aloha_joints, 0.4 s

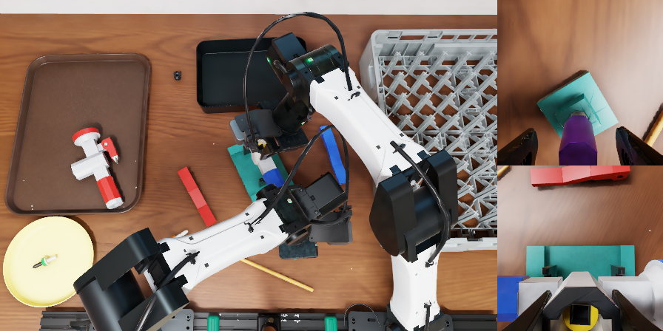R joints 29 124 109 -74 -29 -86, 337 19 138, -21 44 -87, 91 42 -1, 36. L joints -58 101 65 -42 9 29, 173 -64 71, 0 -26 -97, -100 -3 0, 49. Camera 29 38 898, 34 1 -94, 1 -100 0
[-1.013, 1.760, 1.132, -0.726, 0.151, 0.515, 0.54, 0.503, 2.157, 1.911, -1.298, -0.506, -1.496, 0.40]

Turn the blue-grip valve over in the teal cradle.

[-1.013, 1.760, 1.132, -0.726, 0.151, 0.515, 0.55, 0.498, 2.147, 1.951, -1.333, -0.509, -1.500, 0.00]
